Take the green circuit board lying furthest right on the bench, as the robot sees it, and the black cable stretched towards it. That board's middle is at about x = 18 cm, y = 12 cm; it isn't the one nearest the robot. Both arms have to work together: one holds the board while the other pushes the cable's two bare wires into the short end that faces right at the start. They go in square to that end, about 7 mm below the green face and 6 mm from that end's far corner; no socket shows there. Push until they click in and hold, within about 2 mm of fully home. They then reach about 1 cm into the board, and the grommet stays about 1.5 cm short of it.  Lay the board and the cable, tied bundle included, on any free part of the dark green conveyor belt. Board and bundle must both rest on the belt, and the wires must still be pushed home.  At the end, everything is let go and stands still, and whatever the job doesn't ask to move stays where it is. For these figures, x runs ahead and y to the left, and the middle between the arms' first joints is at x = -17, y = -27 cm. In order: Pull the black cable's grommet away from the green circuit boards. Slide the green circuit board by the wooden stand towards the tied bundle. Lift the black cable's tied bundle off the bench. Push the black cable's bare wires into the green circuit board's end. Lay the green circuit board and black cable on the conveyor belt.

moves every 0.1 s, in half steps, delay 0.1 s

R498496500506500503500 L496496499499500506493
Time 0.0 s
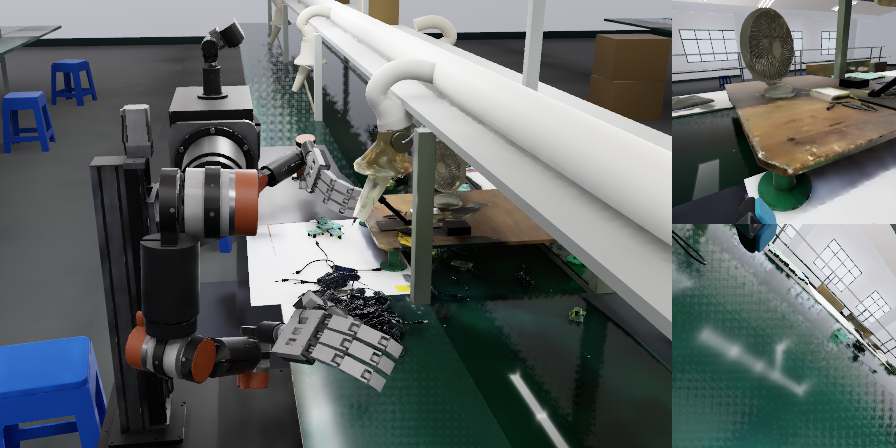C521 R515693577578560514484498599142e430688560 L509691820593533517527469409145e431682833

R498492500509500507500 L492492501497498510493
R496482499516500512492 L484482500494496517491e488486527
R494474499524500515493e454492510 L476474499492496527490e485480538
R492472499530500518496e447492519 L472474500494496531488
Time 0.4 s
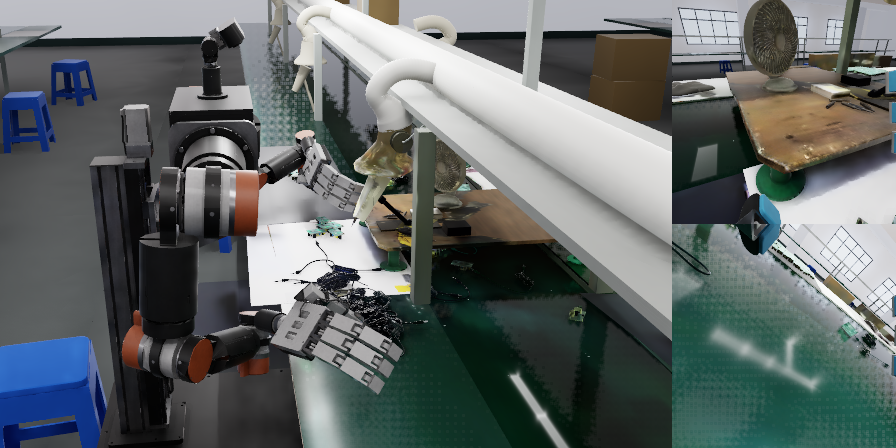C521 R514691577575564518485490598132e428688559 L507689820589542517532469411130e430681836

R489472494531502522494 L474472500492494531491
R494470497524500515487 L482478498492496525488
R500472500517500508489 L487488494495498520493e488480531
R500472500513500508500 L487492494495498520500e480480532
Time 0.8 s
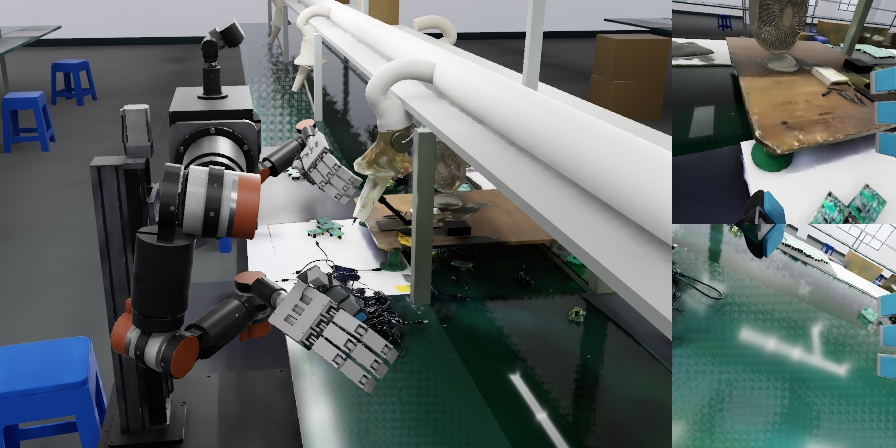C521 R513684577565569532488468594113e421687563 L501684819575564517543473414107e432677840

R500478500509500505500e493500521 L488498496498498516500
R504480501504500503483e500502518 L495498493496498512493
R508478501499500504483 L491502489496498514493
R512472504500498502500 L491504489496498516500
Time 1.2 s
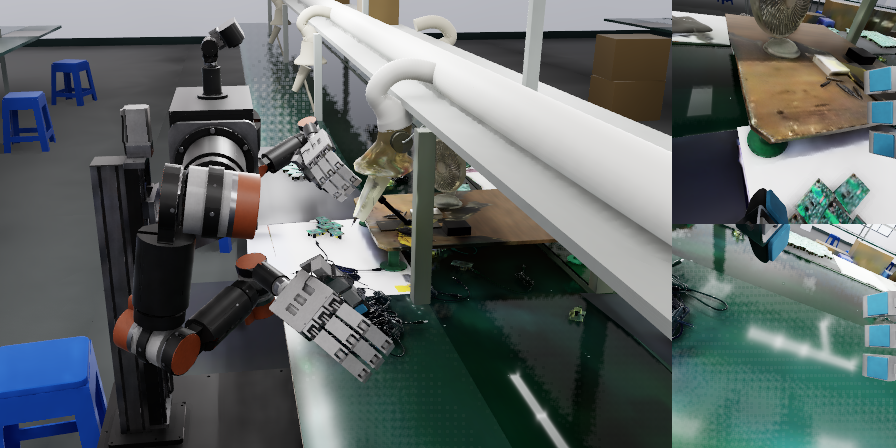C521 R513680576562570535489463592097e421687566 L499683818568572516547475415102e430675844

R510472503500498502500 L491502489496498516500e495494507
R506480501 L495500491497498510500e493494509
R514488504492494503493 L491506489496498516494
R523492507483490508493 L488508484493496523493
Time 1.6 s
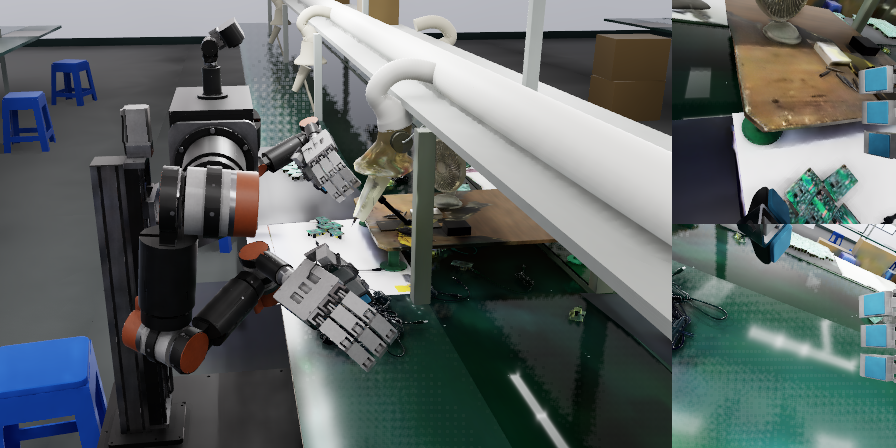C521 R516675577560572535488465593091e425688569 L497684816558580515551478417095e430674845

R522492505485492506500 L490504484495496520500
R522496505483490506500 L490504484495496522495
R525502508479488509500 L488506482492496525493
R522502505483490508500 L490504484493496519500
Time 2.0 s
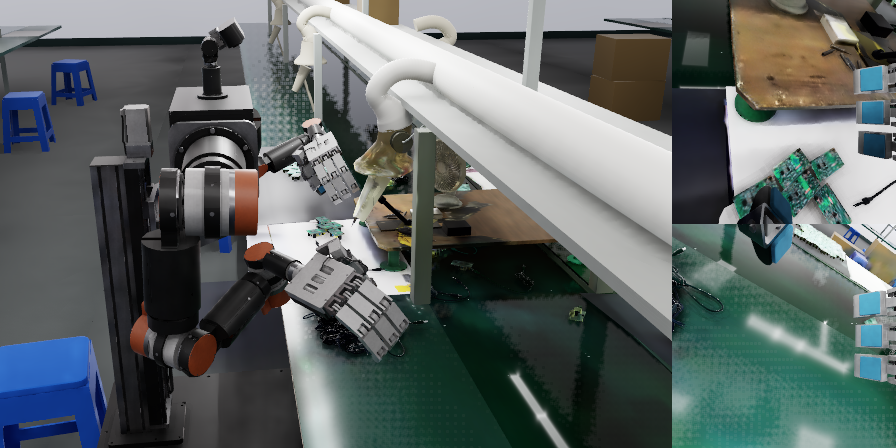C521 R520674579554579530483475595084e428689568 L495685813544589513557484419086e430674845

R522500505483490508492 L490504484493496519494
R523502507479488509492 L487508480492496525493
R521500507481490507500 L490506484495498522500
R522502505481490507496 L490504484495498522494
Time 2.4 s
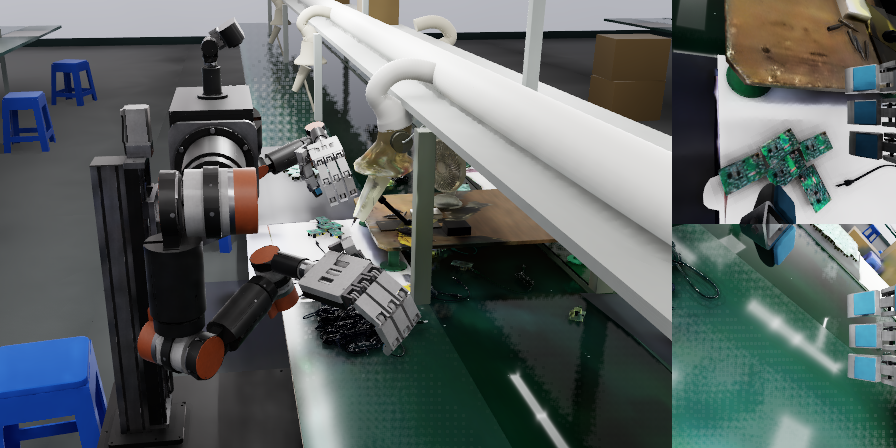C521 R525675580545587521476490596074e433690565 L492687809526596509562491422072e431674844

R525502508479488507500 L486506482492496525493
R522502505481490507500 L490506484493496519500
R520502505483492508500e506500501 L493506481496496518493
R521502507481490507500e506500501 L491506477495496520493
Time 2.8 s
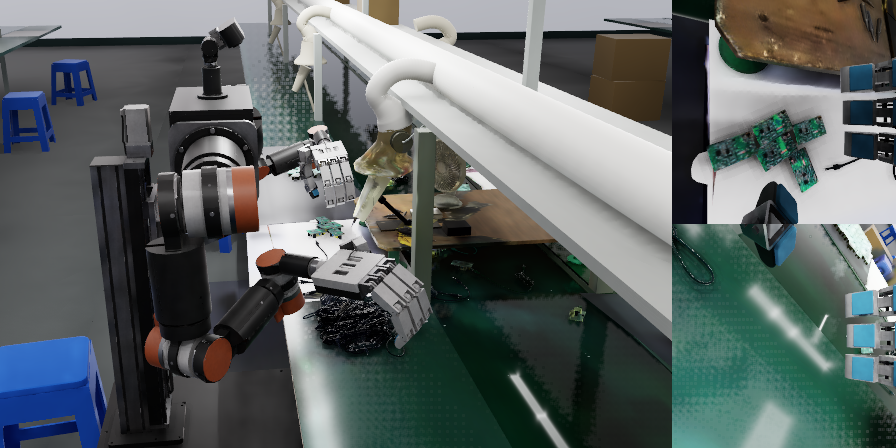C521 R530675582538592510468502595070e437690563 L490688805509599505565498424063e432674843

R521502507481490507500 L491506477496498518500
R518500504485492506492 L495506475497500510490
R516500504489494505492 L498506473497500504490
R514502504489494505500 L498506473497498504500
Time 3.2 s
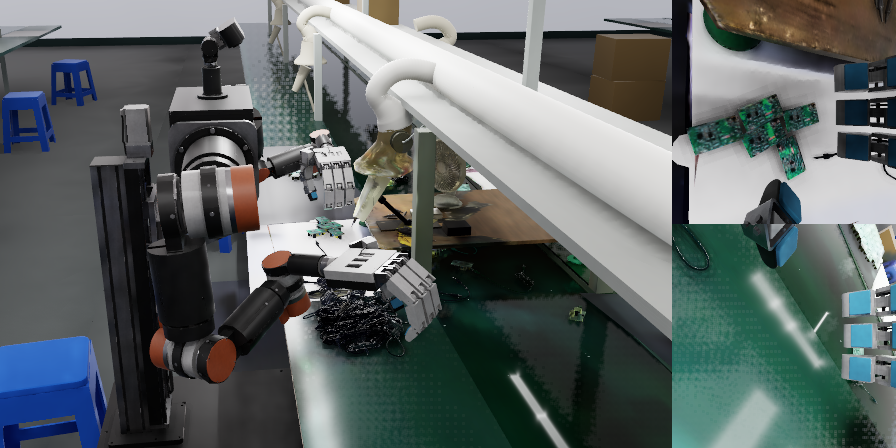C521 R534675583533594502462512592065e438690563 L488689801500600503566502425052e432675841

R512500502489494505500 L499506476
R510500501491494505500 L499506480500500502500
R508500503492496503500e495500505 L498504482
R512502504490496503500e495502507 L500504484500500502496
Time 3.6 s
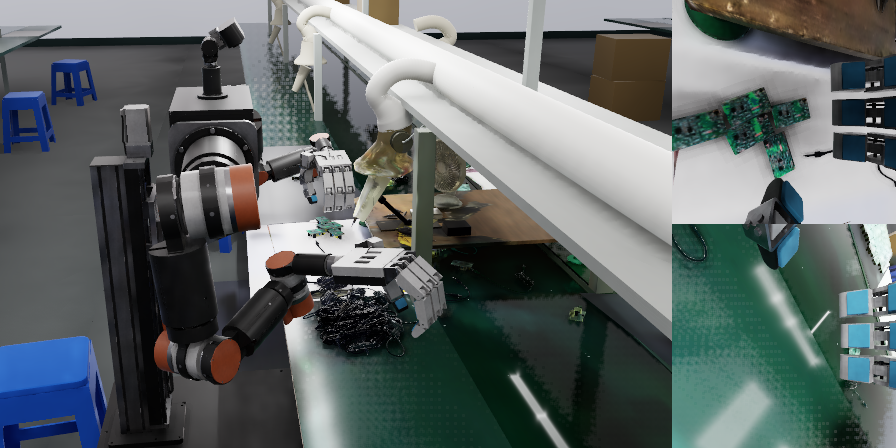C521 R537676584530595495457518588060e441690561 L488690795497600502567503426044e431677839

R514504504489494507500 L500504486
R514502504489494507500 L500502486
R512500504490494503500 L500502488
R510500501492494503500 L500502488
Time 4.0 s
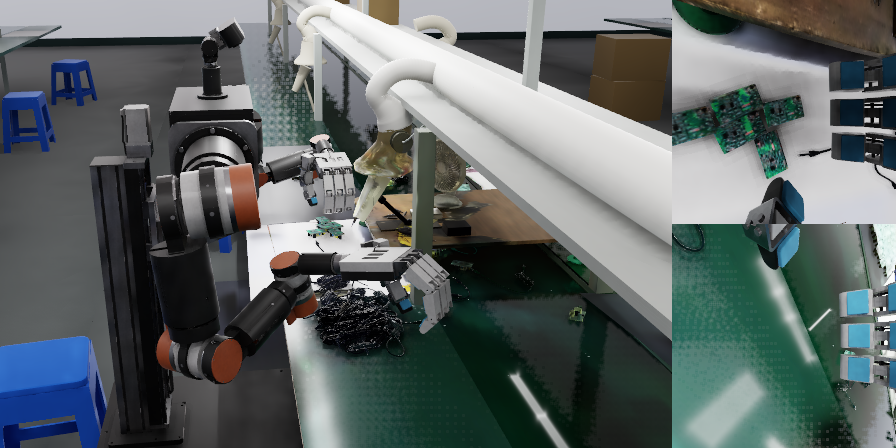C521 R539676585527596488453524585061e442690562 L488691792497600502567503426041e431678837

R508500501494496503500 L499502490
R508500503494498503493
R508502503494496503492
R508500503494496503500e493502505
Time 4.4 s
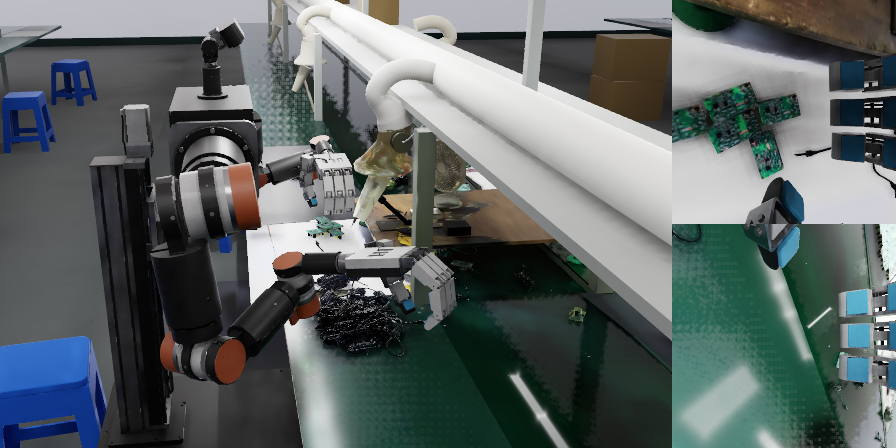C521 R541676585525596483449527582055e443690561 L488691791497600502567503426041e431679836

R506500501494498503500e493502507
R504502501496498501500
R506500501496496501500
R506500503
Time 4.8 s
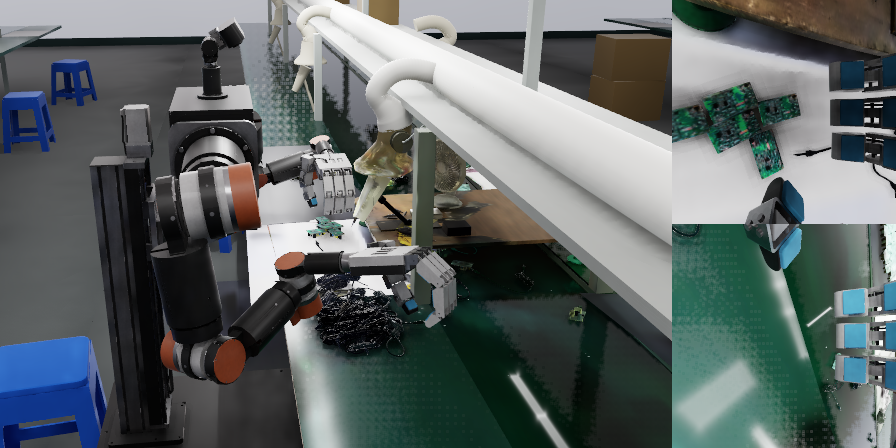C521 R543676585523595480447530579052e443690562 L488691791497600502567503426041e431679836

R504500501496498501500
R504502501496498501500
R504502503496498501500e495502507
R504500503e492502511
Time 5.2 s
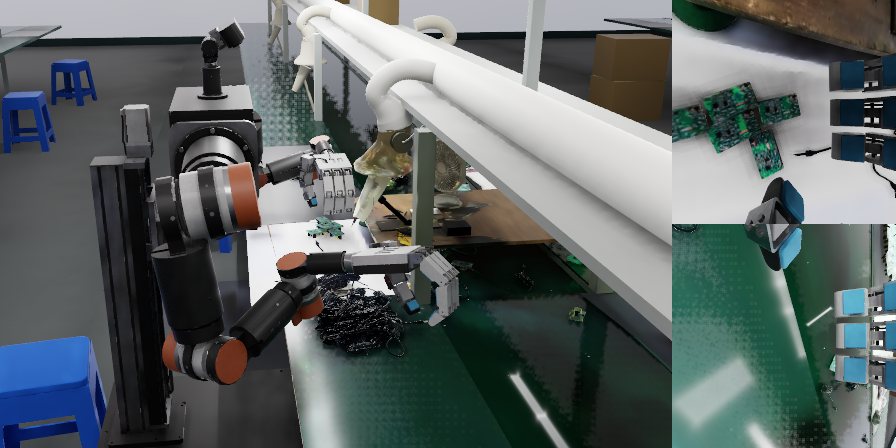C521 R544676586523595477445532577052e444690561 L488691791497600502567503426041e431679836

R504500501498498502500
R504500501496498501500
R504500501496498501500
R504502501495498503500
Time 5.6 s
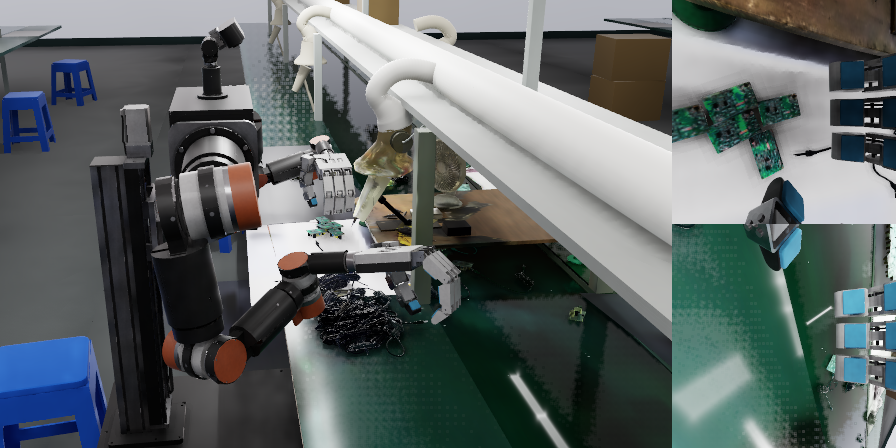C521 R545676586522594475444533576052e443690562 L488691791497600502567503426041e431679836

R504502501
R504500503498498500500
hold
Re493502507
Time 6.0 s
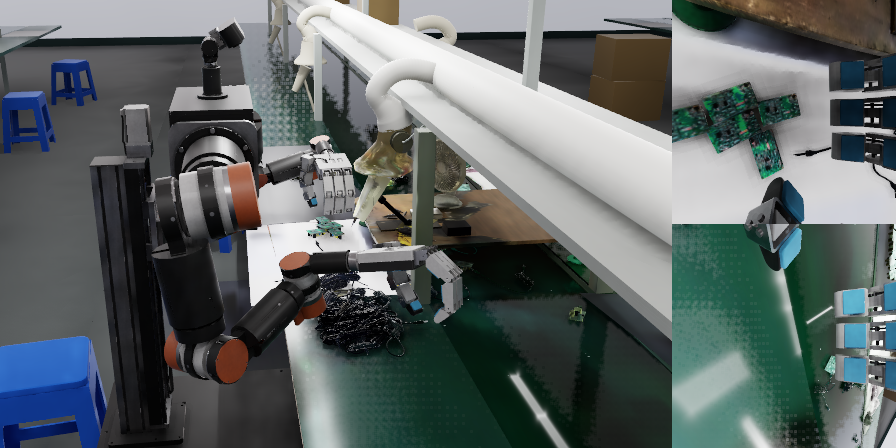C521 R545677586521594473443534574052e444690562 L488691791497600502567503426041e431679836

Re493502509
hold
hold
hold
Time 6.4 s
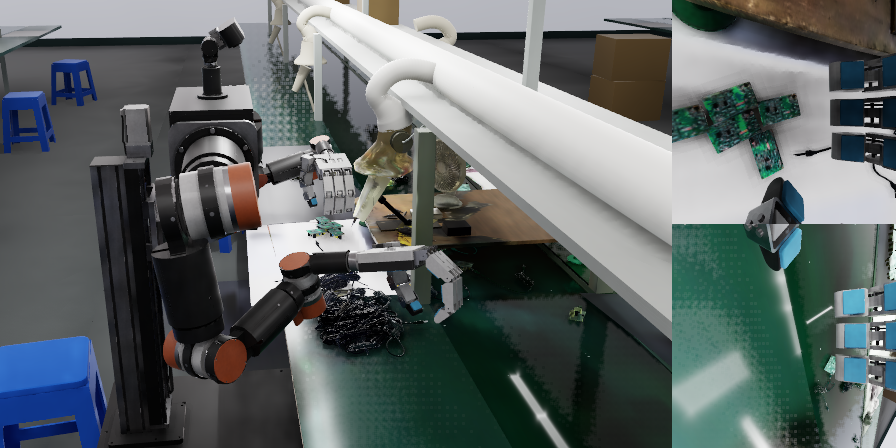C521 R545677586521594473443534574052e443690563 L488691791497600502567503426041e431679836

hold
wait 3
L495506493500496500500
L488512484500494500500
L489510488
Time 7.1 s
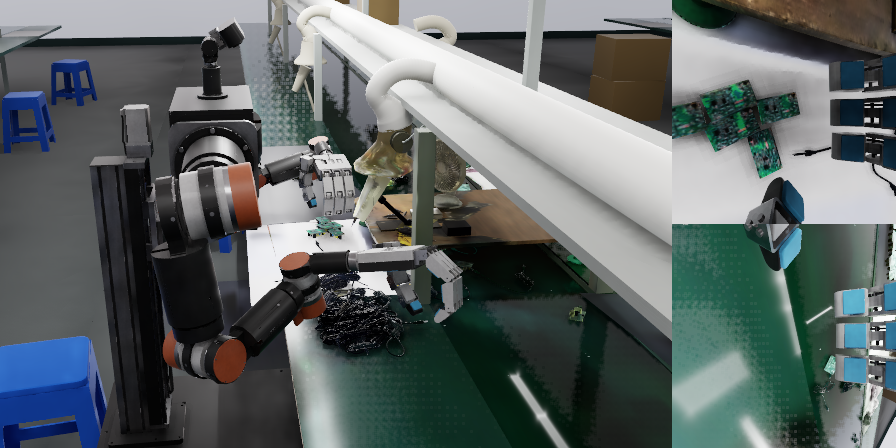C521 R545677586522594473442534574052e443690563 L488692790497600501568503426041e430680836

L491510491500494500500
L488514484500492500500
L484516482500492500500
L484516482500492500500
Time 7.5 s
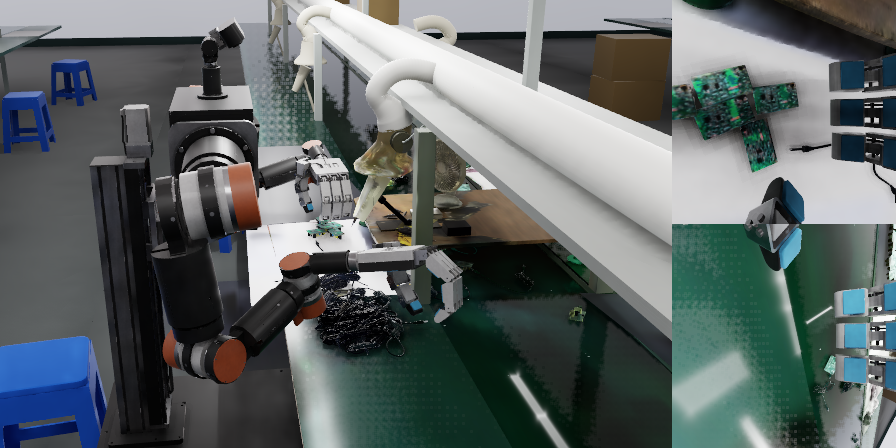C521 R545677586522594473442534574052e443690563 L485695786497600501571503430041e424683833

L486516484500492500500
L490512486
L489510488500496500500
L489510488500494500500
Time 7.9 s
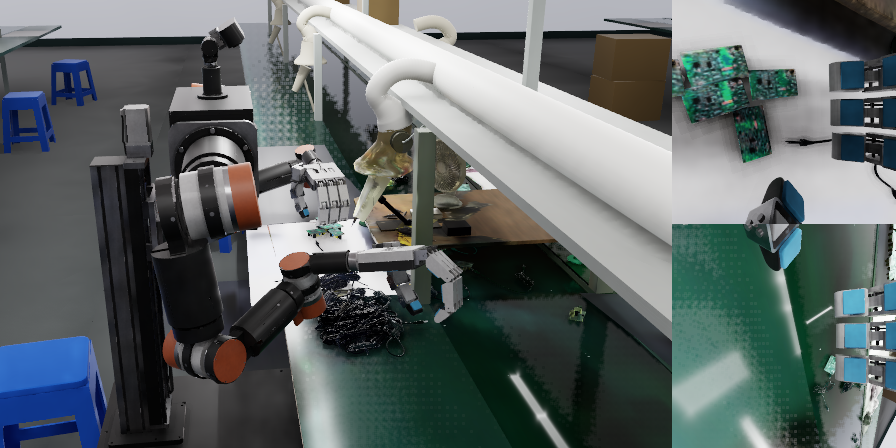C521 R545677586522594473442534574052e443690563 L482697783497600501575503434041e418685830

L489510488500494502500
L491510489500496500500e485512476
L493510491500496500500e487512476
L495508491
